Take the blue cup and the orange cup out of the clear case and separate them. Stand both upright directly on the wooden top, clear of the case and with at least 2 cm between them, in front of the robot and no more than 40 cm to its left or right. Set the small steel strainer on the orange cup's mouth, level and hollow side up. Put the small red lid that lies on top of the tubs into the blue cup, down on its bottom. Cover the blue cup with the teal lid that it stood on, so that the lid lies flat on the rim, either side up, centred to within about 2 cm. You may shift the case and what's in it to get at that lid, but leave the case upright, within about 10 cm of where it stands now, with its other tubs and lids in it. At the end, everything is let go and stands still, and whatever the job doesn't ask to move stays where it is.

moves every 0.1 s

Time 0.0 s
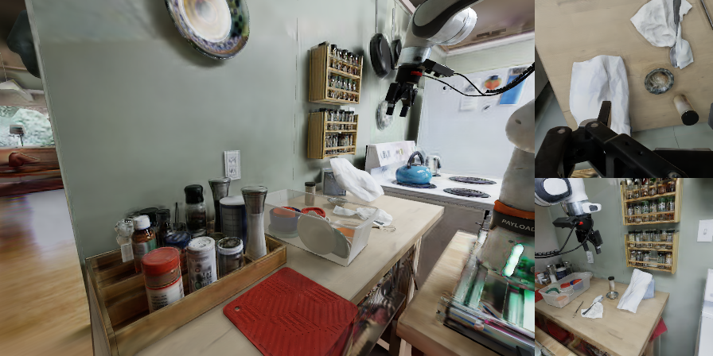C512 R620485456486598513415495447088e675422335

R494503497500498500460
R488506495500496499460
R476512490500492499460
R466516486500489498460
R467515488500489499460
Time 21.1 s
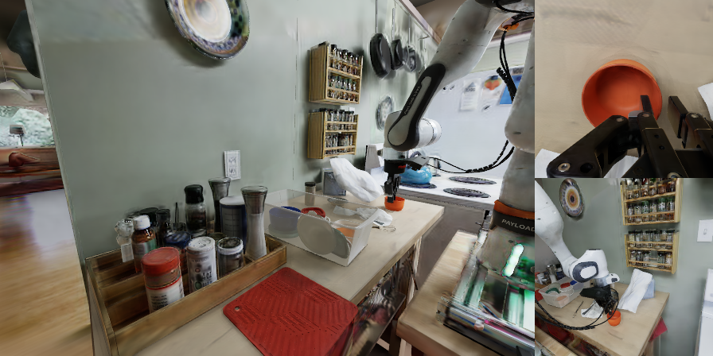C512 R629565463505600506429508430022e646416385

R473462500499515502500
R460473501498520502500
R451482501497522501500
R460491501497517501500
R459496502497518501540
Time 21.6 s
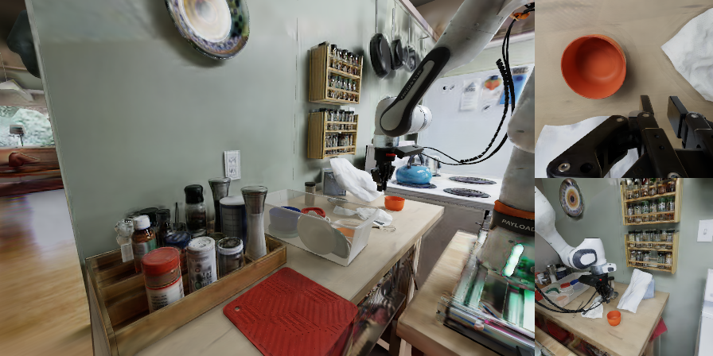C512 R617555463504600506415506448023e649414378

R457500503496520501540
R465503503496516501540
R460507504496517501540
R456511505496519501540
R463511504496515500535
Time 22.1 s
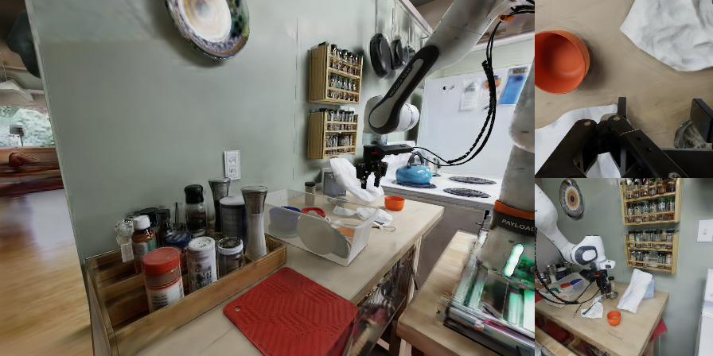C512 R605554464502600505405503468066e645414380

R458513504495516500526
R454514504495519500517
R461512504495515500508
R460513504496515500500
R463513503496515500500
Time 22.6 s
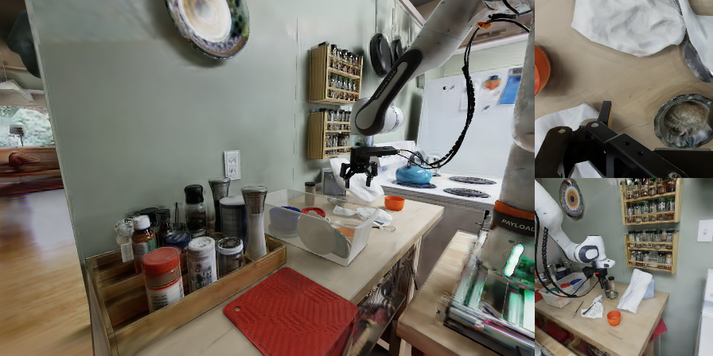C512 R593555465501600504401502488087e639416385

R464513502496515501500
R469512501495511500500
R472511501495510500500
R475511501496509500500
R476510500496508500500
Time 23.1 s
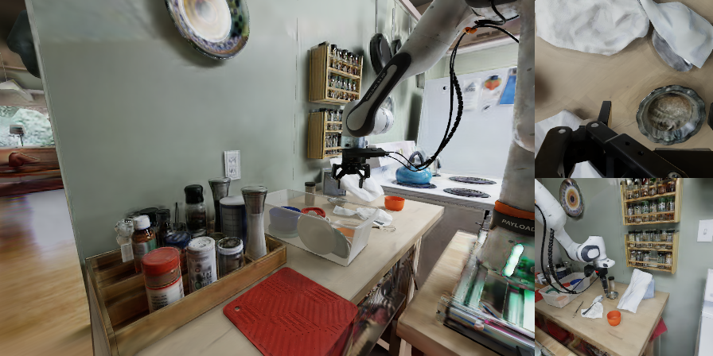C512 R586557467500600503400500501087e635418388

R478510499496507500500
R479510498496506500500
R481510498496505500500
R481510498496505500500
R481509498496505500500
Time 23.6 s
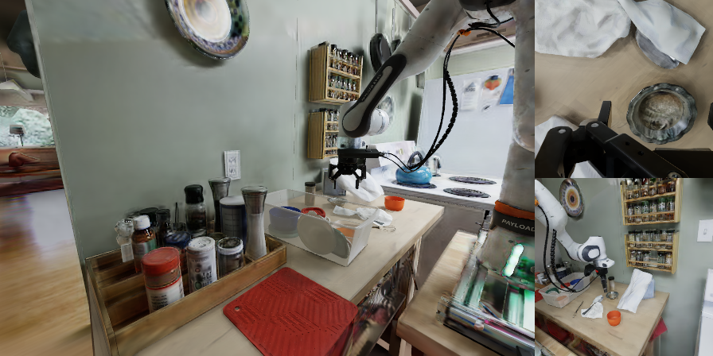C512 R582557467500600503400499508087e633419389

R482509498496504499500
R485509497496502499500
R487509497496501499500
R489509497496501499500
R490508497496501499500
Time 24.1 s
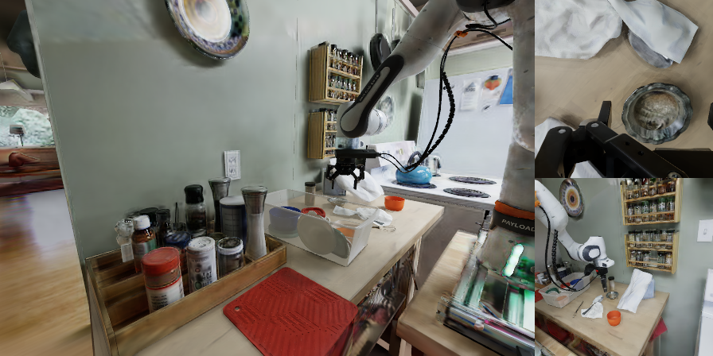C512 R580558467500600503401500510087e632419390

R490508497496501500500
R491507498497500500500
R493506499
R497503500
hold
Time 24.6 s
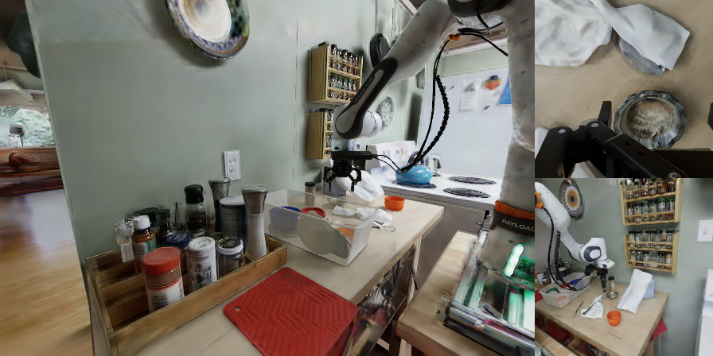C512 R578560467500600500401500511087e629421392

hold
R502498500
R502498499
R502498499
R502498499
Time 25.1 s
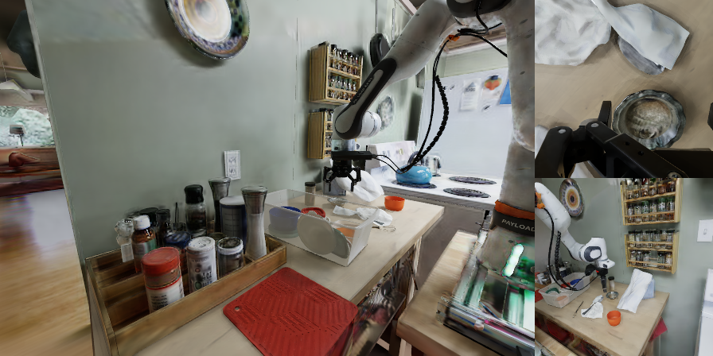C512 R577560467500600500401500510087e629421392

R502498499
R502498499
R502498499
R502498499
R502498499
R502499499
R502500499
R502500498
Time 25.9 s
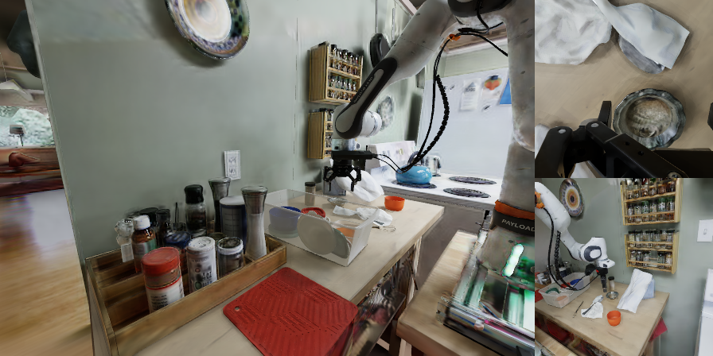C512 R578560467500600500401500510087e629420392

R502500499
hold
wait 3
R499508500
R499515500
R498529500
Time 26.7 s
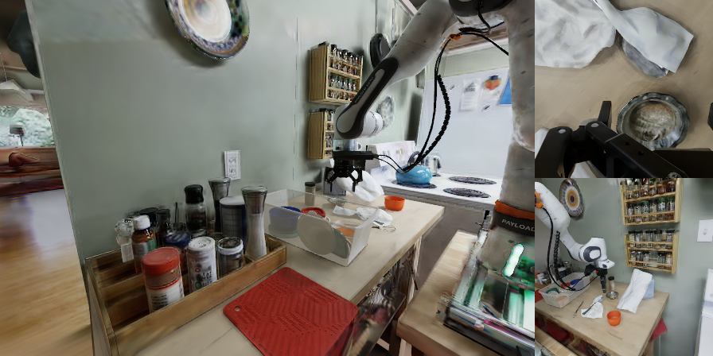C512 R579560466500600499401500510087e629421392

R496541501
R494537504
R493538504
R492535505
R491533506
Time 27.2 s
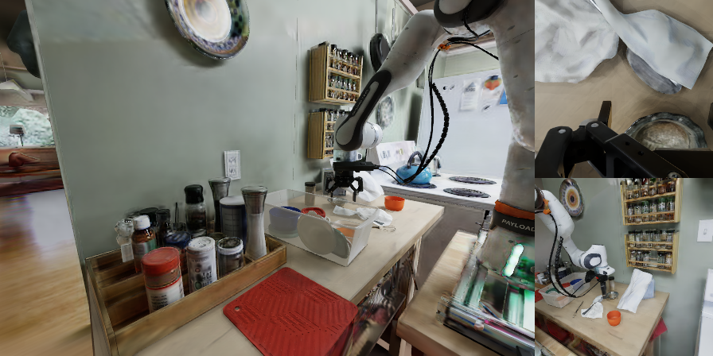C512 R580571464501600498401501511087e625424396

R491532506
R491525507
R491517507
R491511508
R491508512
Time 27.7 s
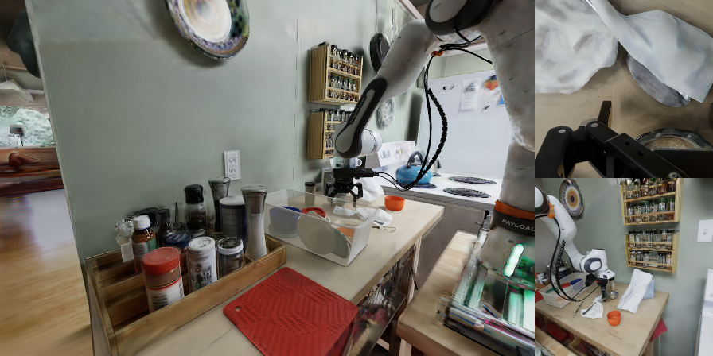C512 R580576464501600498401501510087e622426399

R491507516
R492508515
R492509516
R493509515
R493509516
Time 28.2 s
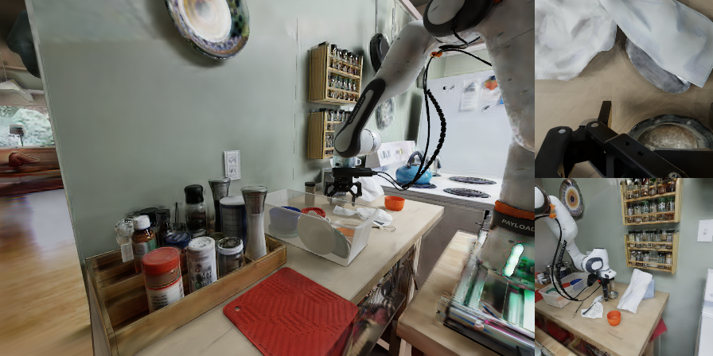C512 R580576467501600499401501510087e622427400

R493509516
R493509516
R493509514
R493509511
R493509508
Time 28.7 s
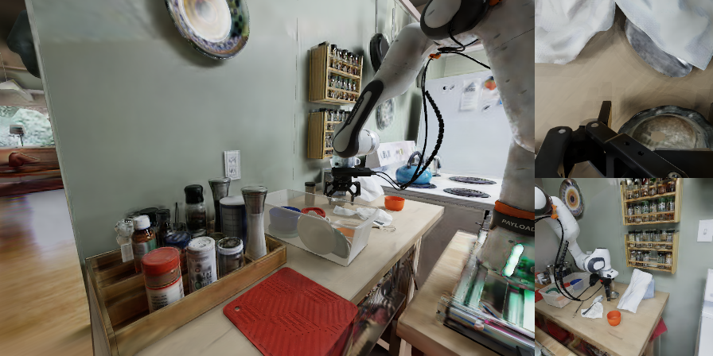C512 R580576471500600500401500510087e622428402

R493509506
R493508505
R494508504
R496506503
R498503502
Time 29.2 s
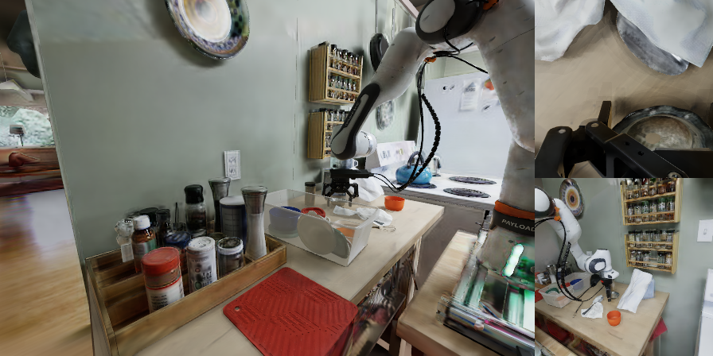C512 R578578472500600500401500510087e620430403

hold
R500498500500501500460
R500498499500501500460
R500498499500500500460
R501498498500500500460
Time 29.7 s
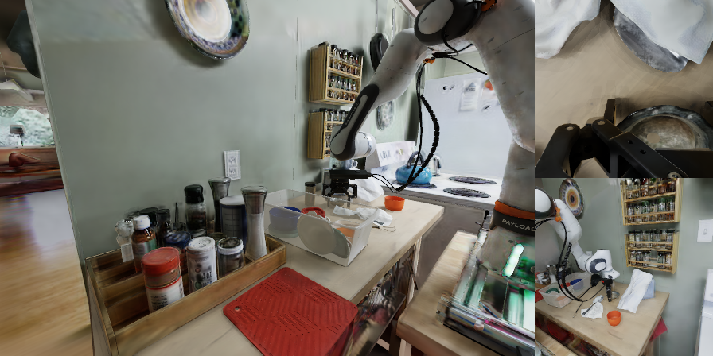C512 R578579472500600500401500511080e620430404

R501498499500500500460
R501498499500500500460
R501498499
R501498499
R501498499
R501498499
R501498499
R501498499
R501499499
R501499498
R501499498
R501500498
R501500498
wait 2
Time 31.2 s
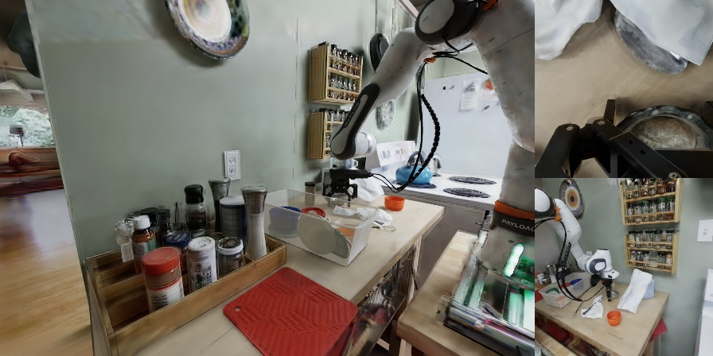C512 R578578472500600500401500511080e621429403

R501493500
R501487500
R503472500
R506459500
R517448498
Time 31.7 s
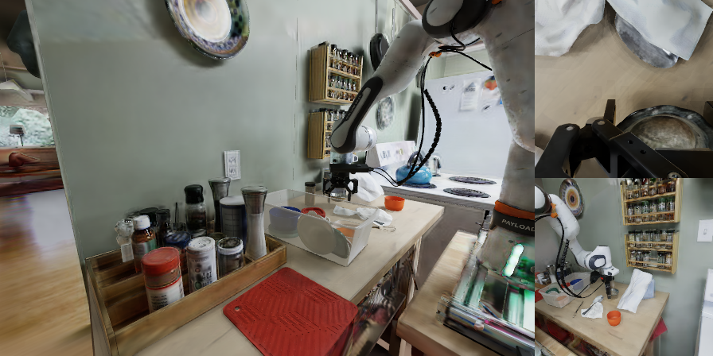C512 R578571472499600499401499511080e624426400

R527442496
R539455493
R547471491
R549486490
R551496491
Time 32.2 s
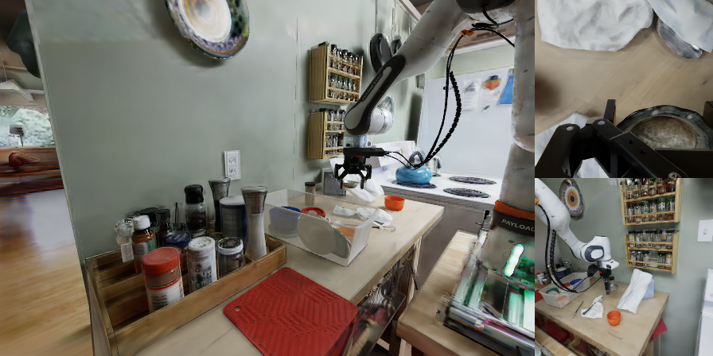C512 R592557469499600498401499512080e635418390

R550500492
R547501494
R547501495503499500490
R547500497504499500490
R545500497504498500490
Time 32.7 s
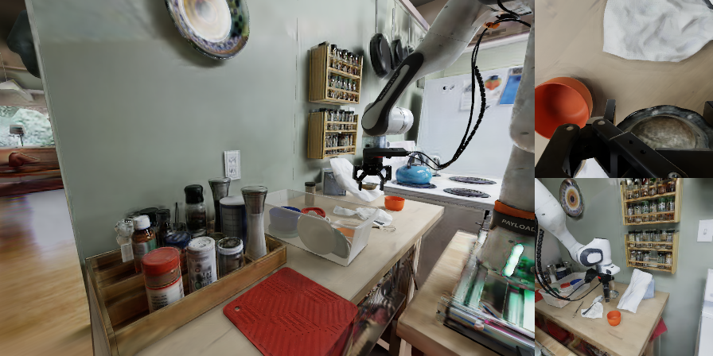C512 R610558465500600496401501512080e642416385

R545501498504498500490
R544503498504498500490
R540504500504499501490
R530503502504499501490
R525503503504498500490
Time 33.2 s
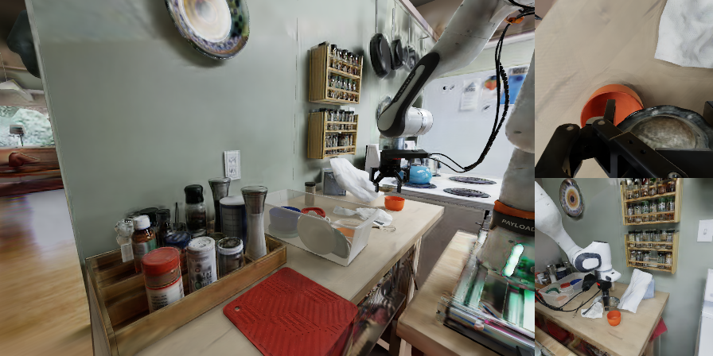C512 R625560461500600496401500512080e648415381

R521504504504498500490
R519504505505498500490
R518504506505498500490
R516503507504499500490
R513502507504499500490
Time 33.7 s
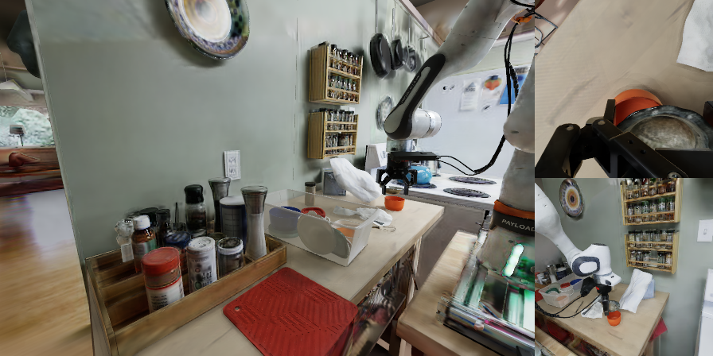C512 R631561460500600496401500512080e649414381

R512501508504499500490
R512501508504498500490
R512501508504498499490
R511501508504499499490
R508500509504499500490
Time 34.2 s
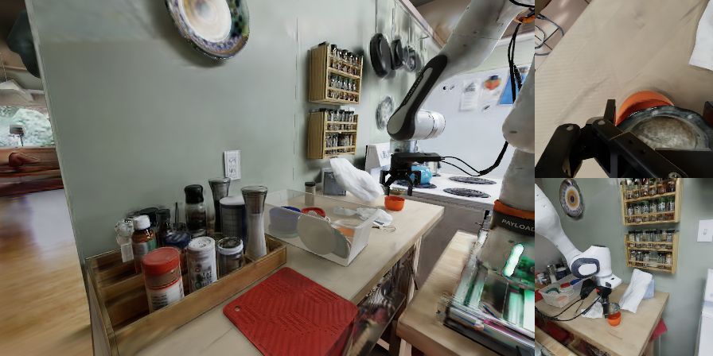C512 R634562459500600496401500512080e650414381

R505500509504499500490
R504499510504499500490
R503499510504499500490
R503499510504499500490
R503499508503499500490
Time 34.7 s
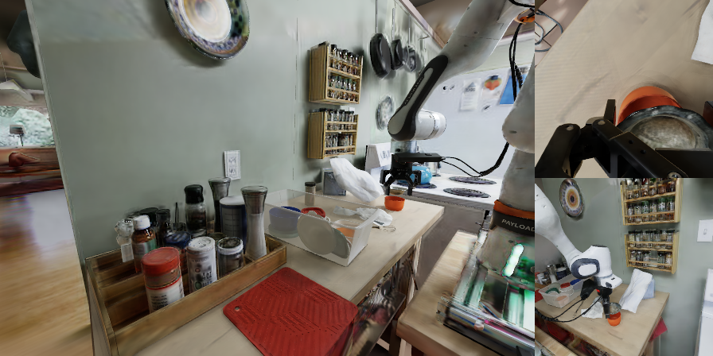C512 R635562461500600498401500512080e650414381

R502500505
R501500502
R501501501
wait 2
R500506499
R499511497
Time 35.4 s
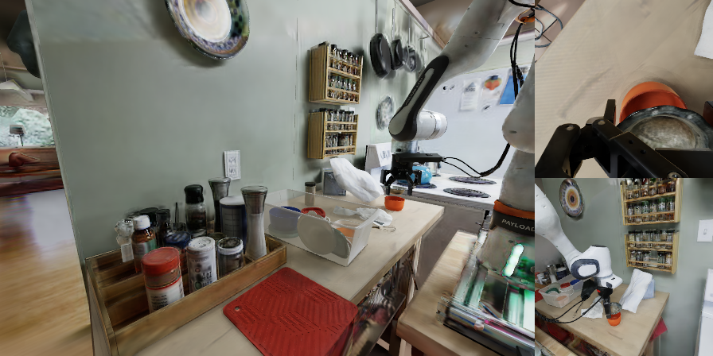C512 R635562461500600500401500511080e650414381

R499515497
R499517497
R499515499
R498514500
R497513501
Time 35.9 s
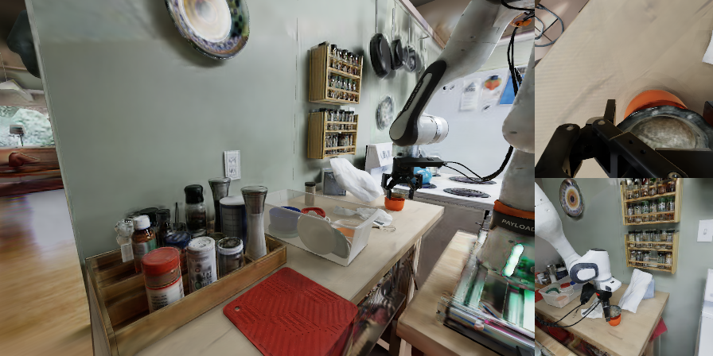C512 R636566460500600500401500510080e649415383

R496513501
R496513500
R495514500
R494512500
R494509501
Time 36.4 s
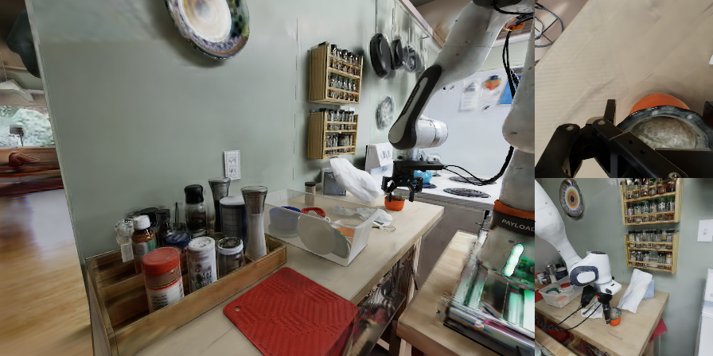C512 R636569460500600500401500510080e647416386

R494507501
R494505501
R494504501
R494504501
R495504501
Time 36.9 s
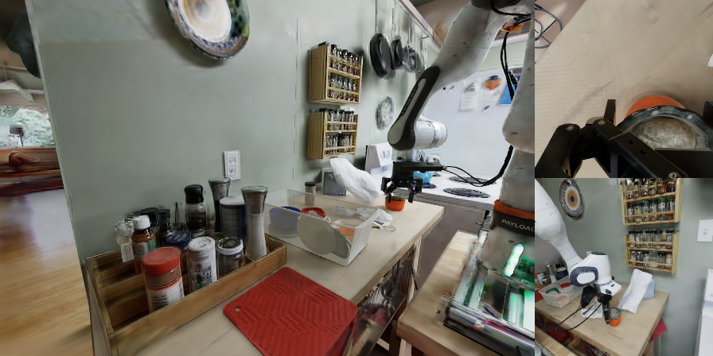C512 R636570460500600500401500511080e646416387

R496503502500500499514
R498502503500500499508
R499501503500500499508
R500500502
hold
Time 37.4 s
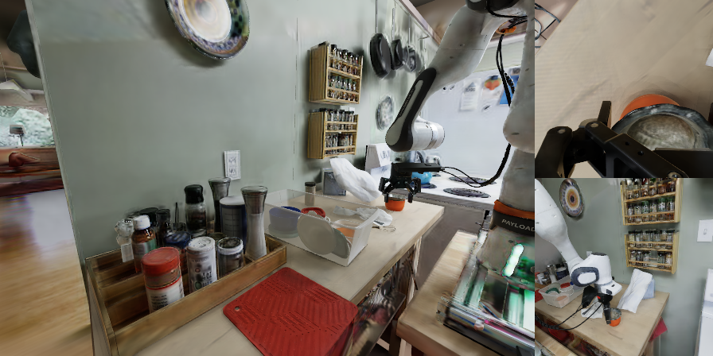C512 R635571460500600500401500510088e645417389

hold
hold
hold
hold
hold
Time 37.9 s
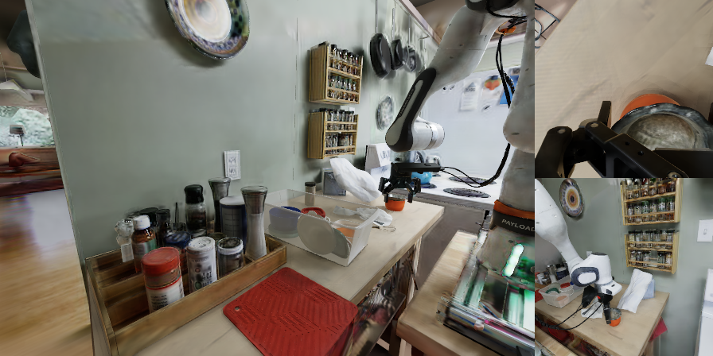C512 R635571461500600500401500511088e645417389

hold
hold
hold
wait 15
R500499492
R499499486
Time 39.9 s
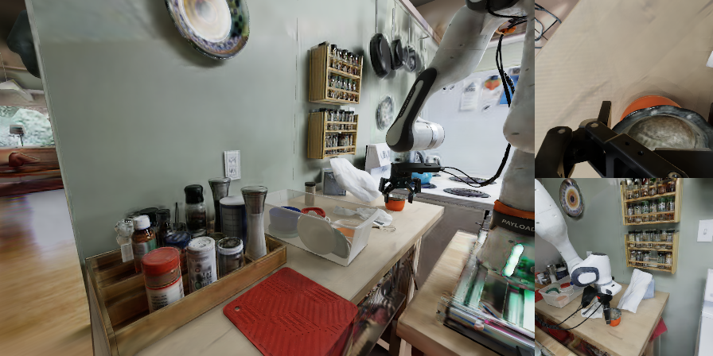C512 R635571460501600499401501510088e646416388

R498493480
R497485478
R492468478501498502500
R488454479501496502500
R474449479501489502500
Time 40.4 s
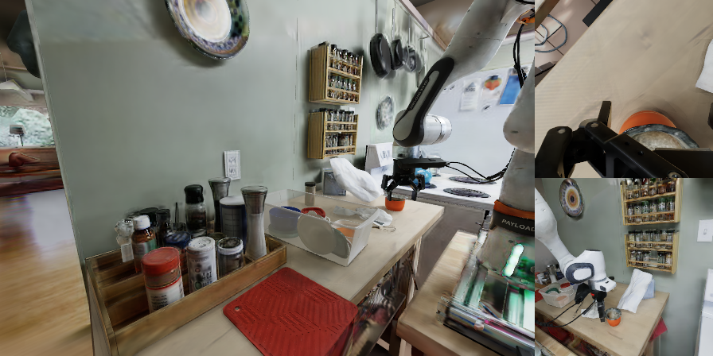C512 R633564453502600498400502507088e651414378

R462449477502482502500
R452453475502478502500
R448458474501475502500
R452464476501475502500
R456469479500476502500
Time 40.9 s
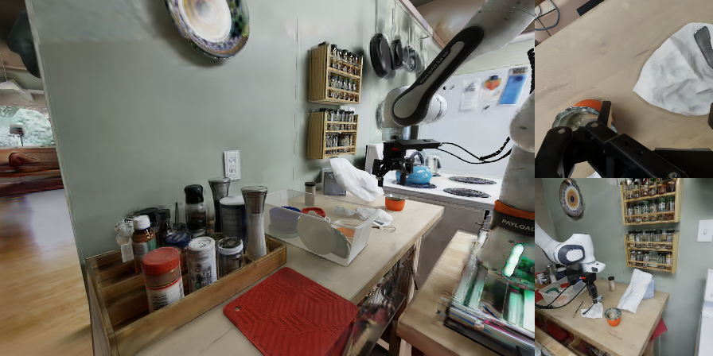C512 R618549446502600500401502483088e659413362

R464476483500479502500
R462480484499480502460
R459482484499479502460
R460484486499481502460
R457487485499481501460
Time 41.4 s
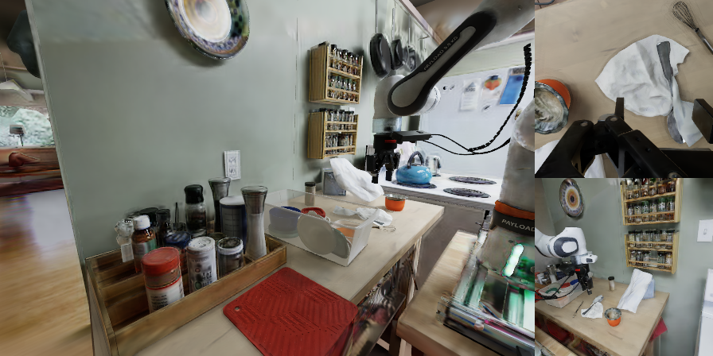C512 R603542439502600502410502457060e663414357

R454490484498480501460
R456493485498481501466
R454496485498481501476
R452499485497480501486
R454501486497482501500
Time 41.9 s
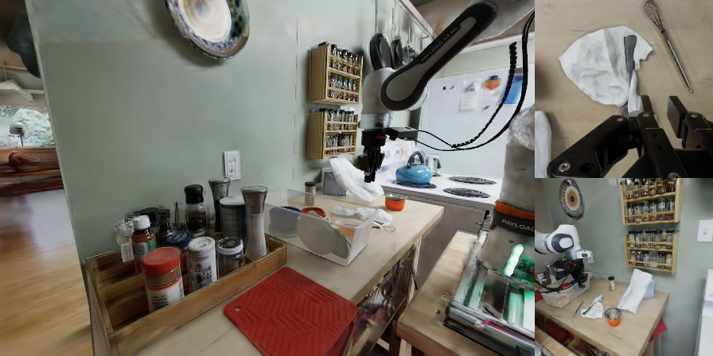C512 R591539433501600503421502439021e663414358

R452502486497481500500
R450503486497480500500
R451503487497481500500
R449504486497481500500
R448504485497480500500
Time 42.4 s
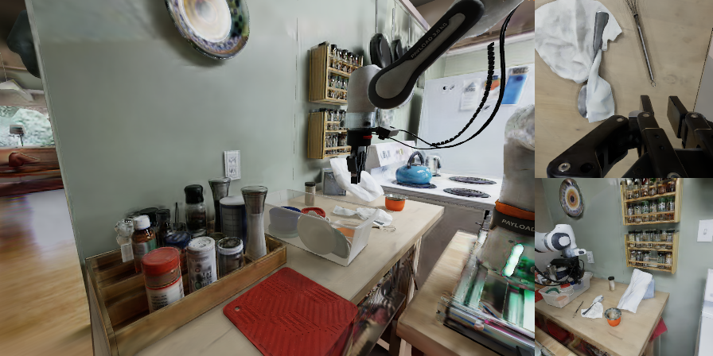C512 R574538426501600502438502421021e656413363

R451505486497481500500
R449505485497481500500
R448505484497480500500
R450505485497481501500
R448505484497481500500
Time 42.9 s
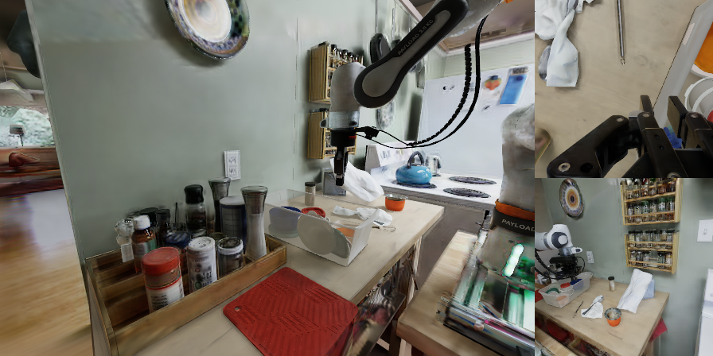C512 R559538420501600503458503409021e647413367

R447506484497480500500
R449506484497481500500
R448508483497481500500
R447510482497480500500
R450510483496481500500
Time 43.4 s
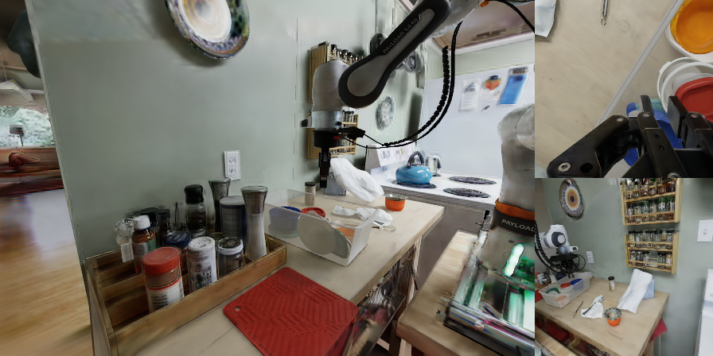C512 R545538415500600503478503403021e639414370

R449512482496481500500
R449514483496481499500
R451514483497482499500
R461513487497487499500
R466512489497488500500
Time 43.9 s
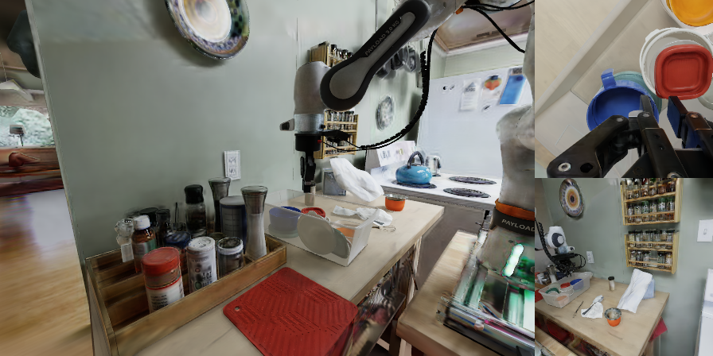C512 R530541409500600502500502400021e628416373

R470511492497489500500
R472510492497490500500
R474509492498491500500
R477509492498492500500
R479509493498493499500
